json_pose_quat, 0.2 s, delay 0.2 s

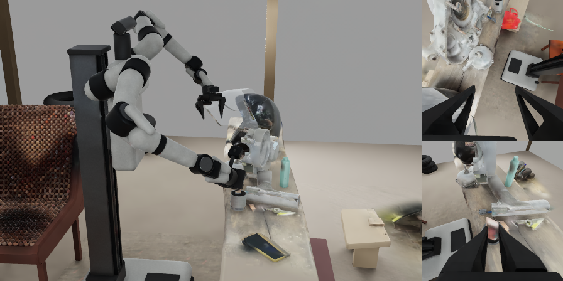R 420 -147 109, 28 78 -56, 94 -33 1, 19. L 278 303 211, 21 -54 -82, -94 -35 -1, 77. Camera 509 -1747 851, -11 93 -34, 99 11 0
{"right": {"position": [0.420, -0.147, 0.109], "rotation": [0.266, -0.721, -0.512, -0.384], "gripper": 0.019}, "left": {"position": [0.278, 0.303, 0.211], "rotation": [0.170, 0.783, -0.545, 0.249], "gripper": 0.077}}

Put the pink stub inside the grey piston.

{"right": {"position": [0.419, -0.140, 0.083], "rotation": [0.270, -0.720, -0.513, -0.382], "gripper": 0.014}, "left": {"gripper": 0.079}}
